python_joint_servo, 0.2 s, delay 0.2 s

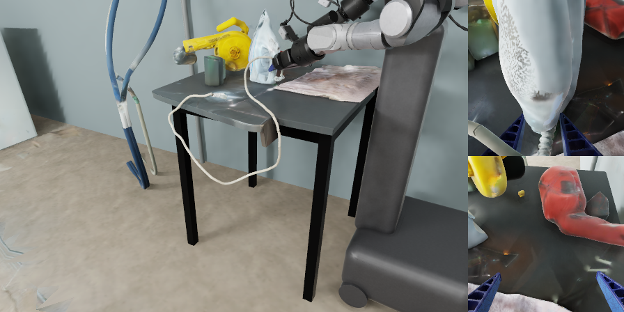R joints 25 -11 8 -135 -12 49 -93, 334 -212 126, 79 13 -60, 15 -99 -2, 103. L joints 11 10 -28 -102 -7 17 83, 372 38 60, 82 -39 -43, -43 -90 0, 39. Camera -182 1142 357, 49 -73 -47, -84 -55 -3
right.servo_j([0.437, -0.197, 0.138, -2.356, -0.214, 0.858, -1.623])
right.gripper.move(0.103)
left.servo_j([0.188, 0.170, -0.494, -1.785, -0.115, 0.304, 1.456])
left.gripper.move(0.039)

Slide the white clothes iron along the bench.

left.servo_j([0.177, 0.179, -0.513, -1.783, -0.154, 0.311, 1.410])
left.gripper.move(0.066)
